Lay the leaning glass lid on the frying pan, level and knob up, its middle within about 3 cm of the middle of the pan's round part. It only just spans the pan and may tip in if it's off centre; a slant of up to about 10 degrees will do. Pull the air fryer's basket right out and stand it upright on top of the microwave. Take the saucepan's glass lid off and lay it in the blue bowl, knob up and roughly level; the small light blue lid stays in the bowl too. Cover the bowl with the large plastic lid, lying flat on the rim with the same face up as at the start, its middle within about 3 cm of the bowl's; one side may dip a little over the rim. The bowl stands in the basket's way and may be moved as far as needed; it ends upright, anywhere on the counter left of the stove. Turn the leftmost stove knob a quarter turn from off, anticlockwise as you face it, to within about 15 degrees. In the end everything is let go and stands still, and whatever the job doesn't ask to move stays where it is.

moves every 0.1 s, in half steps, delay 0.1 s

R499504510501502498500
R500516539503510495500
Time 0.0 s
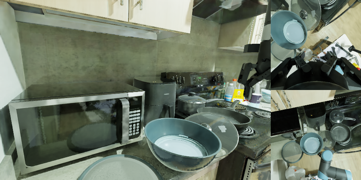C511 R594521338501600498596498471085

R500534583506520491500
R496558631512530485500
R490584674517542482500
R480610704524550480500
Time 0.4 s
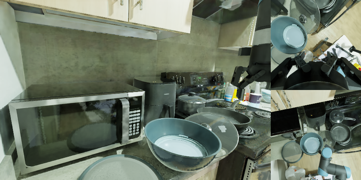C511 R594524347505600501593496464085

R470632720529558479500
R473610669525546484500
R466622663527548484500
R460628649528546487500
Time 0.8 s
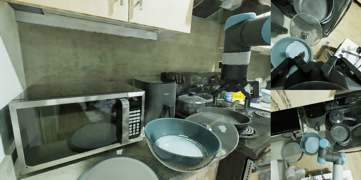C511 R591537371514599510583494445085

R456634641528546489500
R456628623527542491500
R465606592521534493500
R474574557514522495500
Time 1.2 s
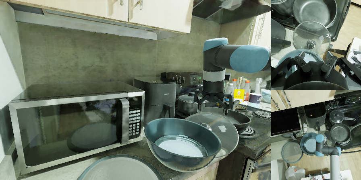C511 R587551388521596518571497430085

R485548531507514498500
R492528514502506499500
R497518505
R498512499
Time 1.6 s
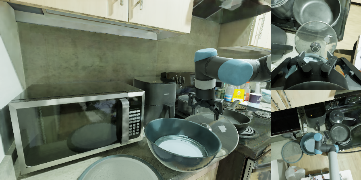C511 R584558394524595521566500425085

R499508498
R499506498
R499506496
R501504498
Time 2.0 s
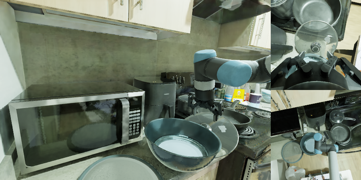C511 R584559394524595521566500425085

hold
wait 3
R506526508503504497500
R518576519508512492500
R524602525511516489500
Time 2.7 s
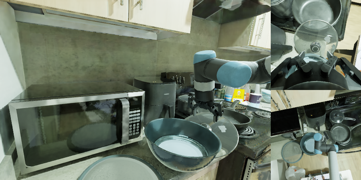C511 R584560394525595521566500425085

R521590520509514490500
R515566514508510492500
R509538506503506495500
R503518503
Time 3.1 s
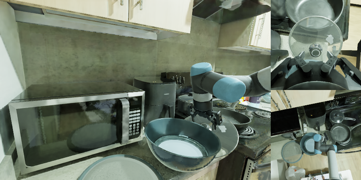C511 R587570397530593523561500421085

R501508502
hold
hold
hold
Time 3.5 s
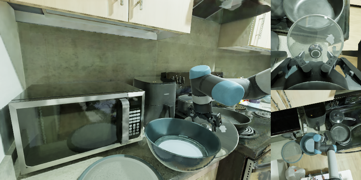C511 R587572397531592523560500420085

hold
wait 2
R500498500502500501460
R500498500502500501460
R500498500502500501460
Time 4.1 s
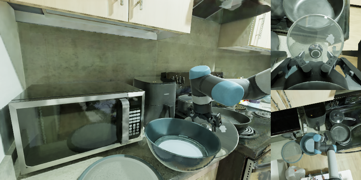C511 R587572397531592523560500420085

hold
R501498498500500500460
R501500498500500500460
R501500498500500500460
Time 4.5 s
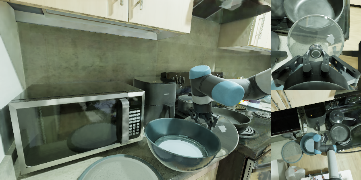C511 R587572397531592524560500420045

R501500498500500500460
R500500500500500500460
R500500500500500500460
R500500500500500500460
